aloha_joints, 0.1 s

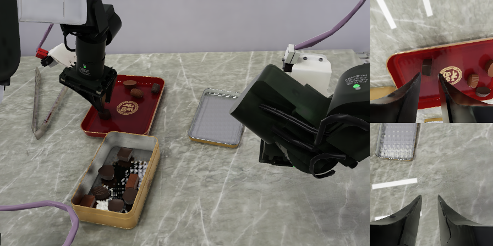R joints 60 70 43 -37 50 56, 214 -139 138, 81 -12 -58, -15 -99 1, 27. L joints -13 127 101 -60 -20 -87, 441 227 51, 13 31 -94, 96 -27 5, 32. Camera -138 12 516, 73 2 -68, 0 -100 -2
[-0.225, 2.224, 1.770, -1.049, -0.341, -1.525, 0.36, 1.049, 1.220, 0.752, -0.646, 0.867, 0.986, 0.30]

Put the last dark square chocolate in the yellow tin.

[-0.229, 2.281, 1.767, -1.035, -0.340, -1.520, 0.36, 1.049, 1.220, 0.752, -0.646, 0.867, 0.986, 0.29]
